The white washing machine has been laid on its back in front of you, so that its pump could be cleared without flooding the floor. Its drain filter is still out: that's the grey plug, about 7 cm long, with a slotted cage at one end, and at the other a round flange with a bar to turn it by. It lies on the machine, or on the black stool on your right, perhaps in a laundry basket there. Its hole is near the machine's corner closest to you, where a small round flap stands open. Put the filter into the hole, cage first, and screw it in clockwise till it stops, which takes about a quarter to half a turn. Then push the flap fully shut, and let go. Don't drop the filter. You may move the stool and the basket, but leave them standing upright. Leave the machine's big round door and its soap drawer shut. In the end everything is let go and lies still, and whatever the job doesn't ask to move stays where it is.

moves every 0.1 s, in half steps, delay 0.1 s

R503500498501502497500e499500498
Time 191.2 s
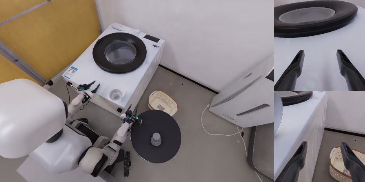C562 R501692325531504595595494469041e464685248 L431691368552503585585507447041e387684295

R514498489499504491500e501500494
R527496476498508482500e502500489
R538494462499510472500e503500482
R544492451496512464500e503500479
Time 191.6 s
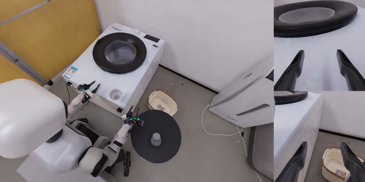C562 R505692321535501594593485466041e464685246 L431691368552503585585507447041e387684295

R548490441492512458500e503498475
R546488435491510452500e503498472
R544488432486508448500e506496468
R541490427479506445500e505496466
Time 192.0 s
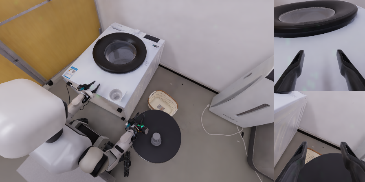C562 R513689311540494591582458461041e465685242 L431691368552503585585507447041e387684295

R535492424475502445500e504494465
R527496424470498445500e504492462
R523500424465496449500e504490462
R517506423458494453500e503490463
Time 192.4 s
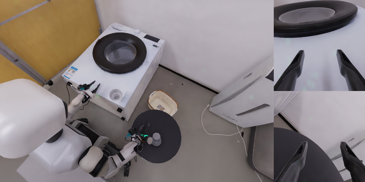C562 R520688294538495592553419474041e466684234 L431691368552503585585507447041e387684295

R516510424454490458500e504488465
R514512425454490465500e505488466
R512512426455492470500e503486467
R510514430456492476500e501486471
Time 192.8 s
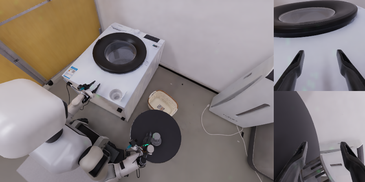C562 R523690278532515594527404506041e467681227 L431691368552503585585507447041e387684295

R508512434458494482500e501488476
R507510441463496486500e501490478
R507508451470496490500e503490482
R505504464480498494500e501492487
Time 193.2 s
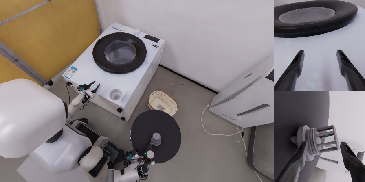C562 R525693265531537587515407535041e467679222 L431691368552503585585507447041e387684295

R502502477488498496500e500496493
R502500492494500499500e501498497
hold
hold
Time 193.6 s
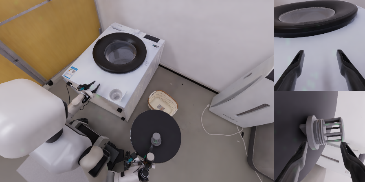C562 R525693261531543585512410542041e467678221 L431691368552503585585507447041e387684295

hold
hold
R502502499499498498487
R503504498498498497487
R504506500500498496492
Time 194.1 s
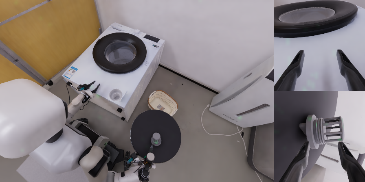C562 R525693261531543585512410542036e467678221 L431691368552503585585507447041e387684295

R504506500
R504506500500500496500
R503504501
R503504501
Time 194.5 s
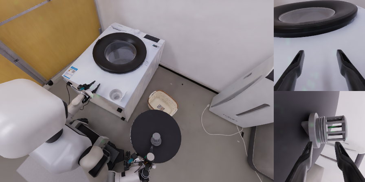C562 R526694261532543584509410543028e468678221 L431691368552503585585507447041e387684295

R506506501501498497500
R507506500
R504504500500498496500
R504504500
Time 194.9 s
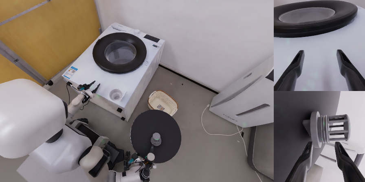C562 R527695261532543585507410543028e469678221 L431691368552503585585507447041e387684295

R503504501
R506504501500500496500
R506506501
R504506500500498496500
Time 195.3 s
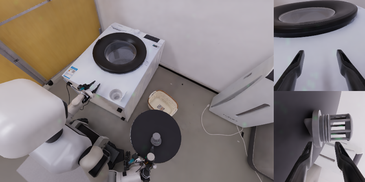C562 R528696261533542584505410543028e469678221 L431691368552503585585507447041e387684295

R504504500
R506504501500500496500
R504504500
R504504500
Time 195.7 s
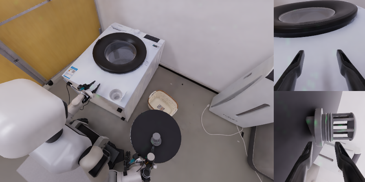C562 R529697261534542584502410544028e470678222 L431691368552503585585507447041e387684295

R504504500501498497500
R506504501501498494500
R506506501
R506506501500498496500
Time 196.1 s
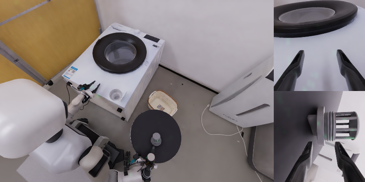C562 R529698260534541585500410544028e470678222 L431691368552503585585507447041e387684295

R504504500
R503504501499500498494
R504504502501500497494
R505504504
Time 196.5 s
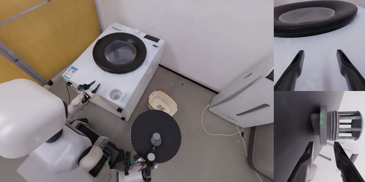C562 R530699260534541585499410544026e471678222 L431691368552503585585507447041e387684295

R505504504501498497500
R504504502
R505504504
R504502507
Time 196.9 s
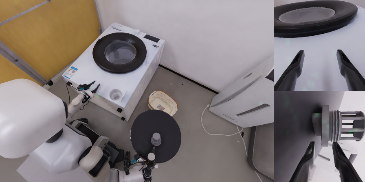C562 R531700261534540585497410544023e472678223 L431691368552503585585507447041e387684295

R504502507
R503504505
R504502507
R503502508
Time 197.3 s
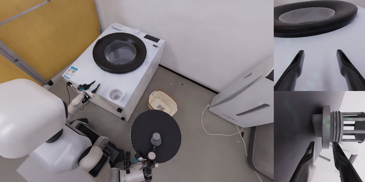C562 R532701262534540585497410544023e473679224 L431691368552503585585507447041e387684295

R503502508
R503504508
R504504507
R504504507
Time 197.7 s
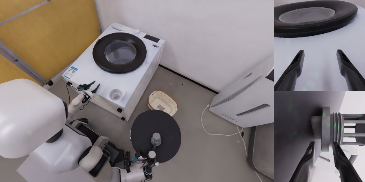C562 R532701263534540585497410544023e473679225 L431691368552503585585507447041e387684295

R502502503
R501500502499500498477
R501500502499500498477
R500500500499500498490
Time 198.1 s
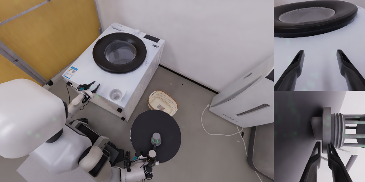C562 R532702264534540585496410544009e473679225 L431691368552503585585507447041e387684295

R500500500500500500492
R500500500500500500492
R500500500500500500492
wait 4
R473468496509504499492
R449434490521508499492
R427432482528514499492
